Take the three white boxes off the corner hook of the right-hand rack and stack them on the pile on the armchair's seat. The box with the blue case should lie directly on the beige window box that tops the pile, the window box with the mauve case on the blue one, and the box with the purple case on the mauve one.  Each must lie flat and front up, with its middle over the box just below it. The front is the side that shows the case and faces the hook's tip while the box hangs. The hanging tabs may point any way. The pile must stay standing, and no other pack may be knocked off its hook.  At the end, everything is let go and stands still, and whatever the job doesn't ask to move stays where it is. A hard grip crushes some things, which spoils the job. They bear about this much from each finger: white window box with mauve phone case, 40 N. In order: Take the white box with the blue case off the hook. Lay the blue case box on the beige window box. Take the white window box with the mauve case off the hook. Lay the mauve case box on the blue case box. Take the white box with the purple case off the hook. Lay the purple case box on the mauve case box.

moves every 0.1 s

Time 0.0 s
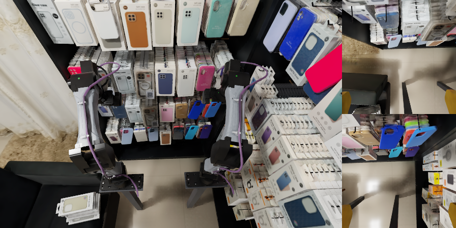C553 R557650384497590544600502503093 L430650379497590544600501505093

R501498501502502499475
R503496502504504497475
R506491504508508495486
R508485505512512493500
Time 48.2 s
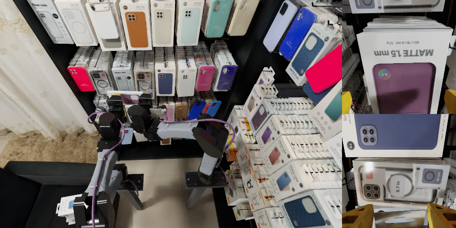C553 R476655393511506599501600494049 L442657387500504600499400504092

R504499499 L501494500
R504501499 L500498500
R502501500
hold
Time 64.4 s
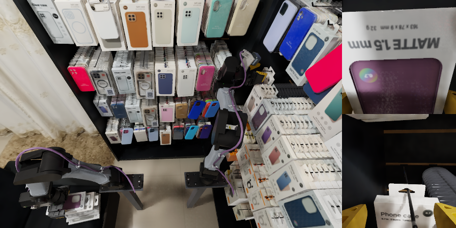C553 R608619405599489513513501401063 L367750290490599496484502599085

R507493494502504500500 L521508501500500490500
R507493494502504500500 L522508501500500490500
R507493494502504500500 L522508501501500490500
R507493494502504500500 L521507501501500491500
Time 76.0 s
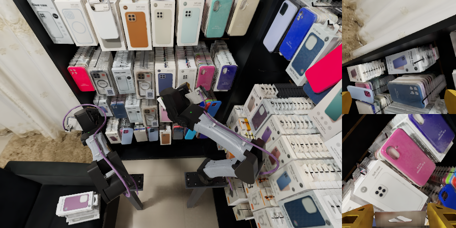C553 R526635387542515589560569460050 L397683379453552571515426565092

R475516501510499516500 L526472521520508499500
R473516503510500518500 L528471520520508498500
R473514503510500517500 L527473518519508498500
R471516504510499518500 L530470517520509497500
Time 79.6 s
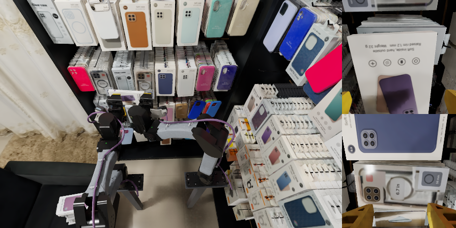C553 R477655393512505599501600494049 L442655387501502600499400502092

R500498500
R500498500
R500498500 L498501500
R500498500 L499501500
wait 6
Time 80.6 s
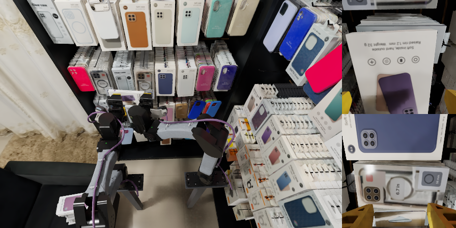C553 R477655393512505599501600494049 L442655387502502600499400502092

hold
hold
hold
L499498500
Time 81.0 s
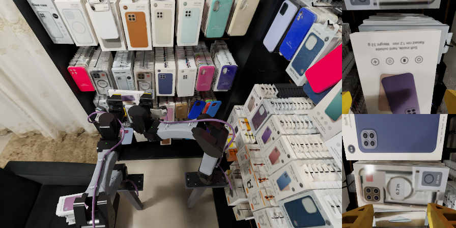C553 R477655393512505599501600494049 L442656387502503600499400503092

L499498500
L500498500
R499498498 L500498500
R497498496500499500500 L500498500
R495498495 L500498500
R495498495500498500500 L500498500
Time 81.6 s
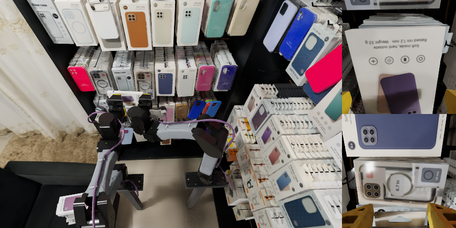C553 R476655392511505599501600494049 L442656387502503600499400503092

R497498497 L500498500
R499499499 L500498500
L500498500
L500498500
L500498500
L500498500
L500498500
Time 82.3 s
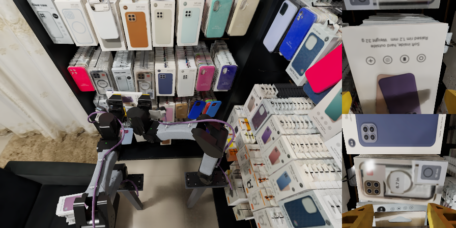C553 R475655391510505599501600494049 L442656387502503600499400503092

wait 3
R498499497
R496498495500499500500
R494499494500498500500
R494499493
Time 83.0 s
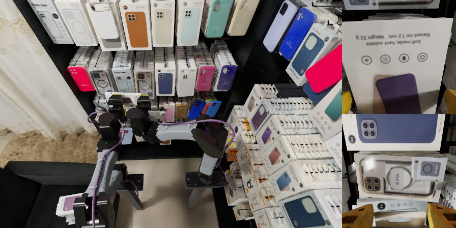C553 R474655390508505600501600494050 L442655387502503600499400503092

R494499493500498500500
R494499493
R496499495
R498499498
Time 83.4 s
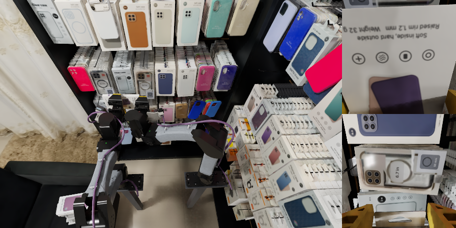C553 R472655388505505600501600495050 L442655387502503600499400503092

hold
hold
hold
L500500500501500500495
L500500500501499500495
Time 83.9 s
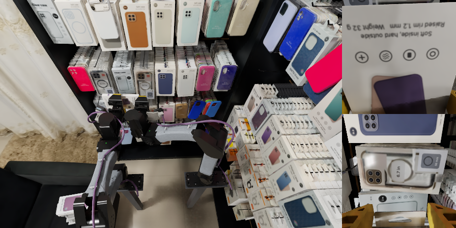C553 R471655388505505600501600495050 L442655387502503600499400503089

L500500500501499500493
L499500500500499500493
L499500500500499500495
L499500500500499500495
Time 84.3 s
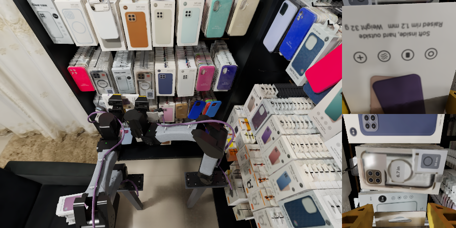C553 R471655388506505600501600494050 L442655387502502600499400502088

L499500500500499500506
hold
hold
hold
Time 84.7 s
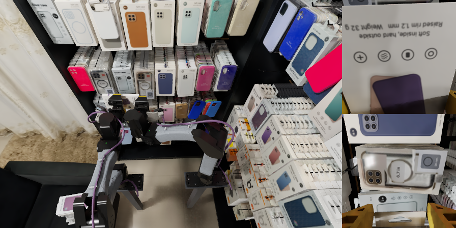C553 R471655388506505600501600494050 L442655387501502600499400502088

R501501500500500500514
R500501500500500500513
R500501500500499500508
hold
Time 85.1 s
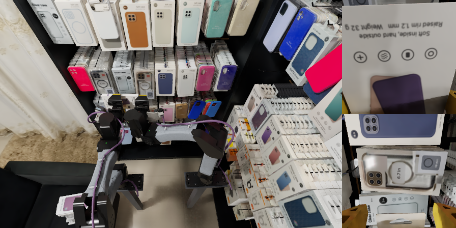C553 R472655388507505600501600495062 L442655387500502600499400502088

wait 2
R502501498 L499500500
R505501496 L497501500
R512501493 L493501499
R519501489 L490501498
R523499486 L487501498
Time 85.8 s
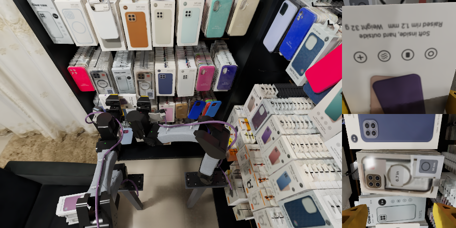C553 R475655387507505600501600495062 L438655386497502600498400502088

R523497485 L488502498499503501500
R519500487 L484506499497501503500
R516503489 L481509500495499505500
R512505493 L474515502492496507500
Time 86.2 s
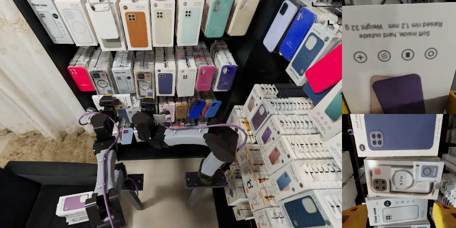C553 R479653384505505600499600495062 L430656385492503600500400503088

R509505495 L468520503489493510500
R507504496 L477518503490496508500
R507504496 L476520501488495509500
R507504496 L473521499487494509500
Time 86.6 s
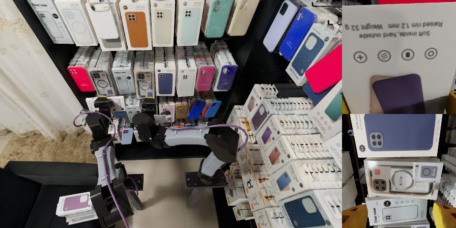C553 R480654383505505600499600495062 L421661386482511598506401512088

R507504496 L475518499488494508500
R505504497 L472519497487493509500
R503503498 L469524495485492509500
R502503499 L472522495486493507500
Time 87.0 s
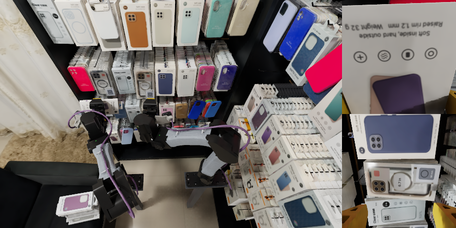C553 R481654383505505600500600495062 L412666384473520594511403523088

R501502500 L470523492485493507500
L467523490485492508500
L470520490486493507500
L470524488485493506500
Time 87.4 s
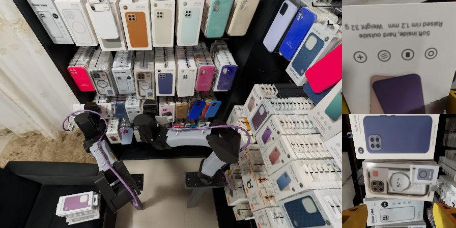C553 R481655383505505600501600495062 L402672382463528589514408535088

L469524485484492506500
L472522486485493505500
L471524483484493504500
L470525481483493504500
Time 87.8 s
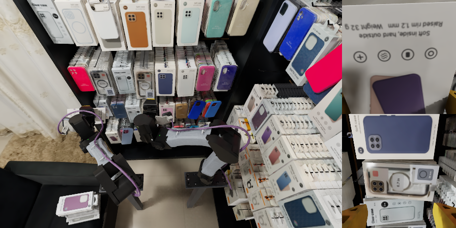C553 R481655383505505600501600495062 L393677377455536581515413547088

L473523482484494504500
L474525480483494503500
L473526477482494502500
L476523478484495502500
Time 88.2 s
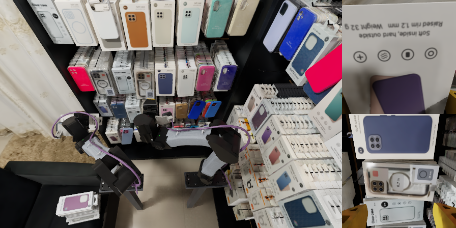C553 R481655383505505600501600495062 L384682371447545572513421559088

L476525475483495501500
L477527473482495500500
L480524476484496500500
L481526473483496499500
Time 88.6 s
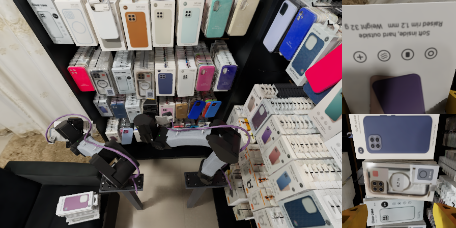C553 R481655383505505600501600495062 L378687365442552563511428569088

L481528470483496498500
L483525472484496497500
L484527469483496496500
L486527467483497496500
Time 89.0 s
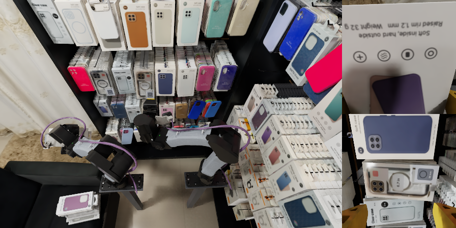C553 R481655383505505600501600495062 L371693356438560551506438579088

L488525470485497496500
L490528468484497495500
L491529466483498494500
L492525469485498494500
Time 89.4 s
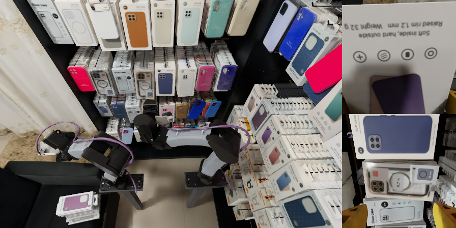C553 R481655383505505600501600495062 L366699346437566540501449586088

L493527466485498492500
L495528464484499491500
L497526468486499491500
L501528465486499490500
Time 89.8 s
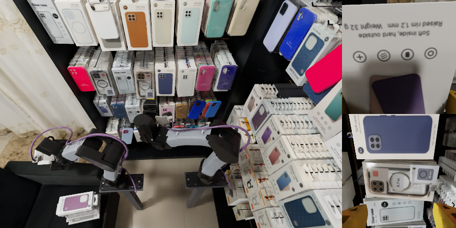C553 R481655383505505600501600495062 L362704337438573530495459591088

L503530463486500489500
L503527467487500490500
L505528466487500488500
L508528464487500487500
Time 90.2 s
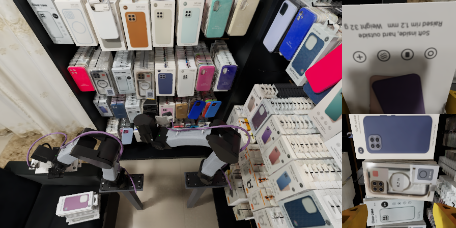C553 R481655383505505600501600495062 L361709327441579520491469595088

L508526468489500488500
L511528465489500487500
L514530464489501485500
L514526469491501486500
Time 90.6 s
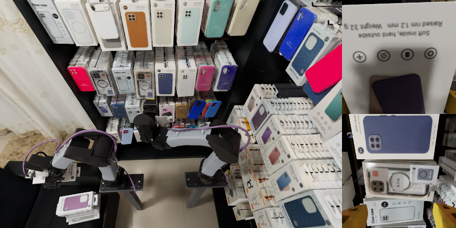C553 R481655383505505600501600495062 L361714316446584511486478597088

L517528468491501485500
L520529467491502484500
L519526471493501485500
L522527469493502483500
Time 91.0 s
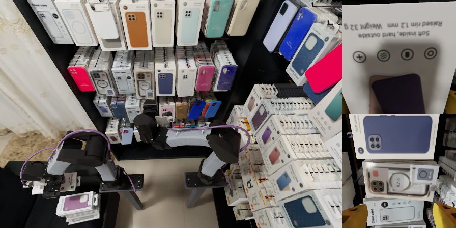C553 R481655383505505600501600495062 L362719306453588504484487598088

L525528468493502482500
L524525474495502484500
L528528474495502482500
L531529474496503480500
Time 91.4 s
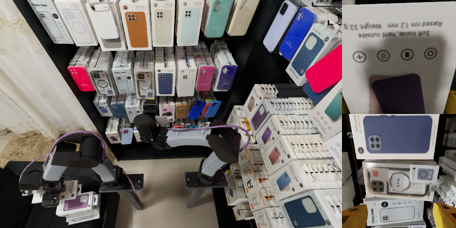C553 R481655383505505600501600495062 L364724297460592498482494598088

L531534474498503479500
L532536478499503478500
L529538489501503479500
L526538496503503479500
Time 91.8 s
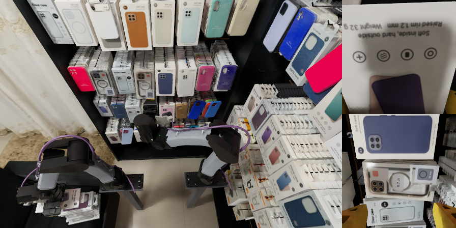C553 R481655383505505600501600495062 L368731290470595496482499598088

L523537501504503480500
L522534502504502481500
L522529503504502483500
L523525503504501484500
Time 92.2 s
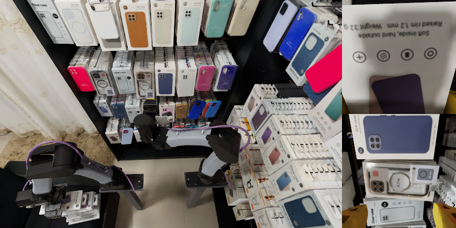C553 R481655383505505600501600495062 L367739289480598498483499599088

L523522504504501485500
L524521504504501486500
L526521504504501485500
L526519504504501486500
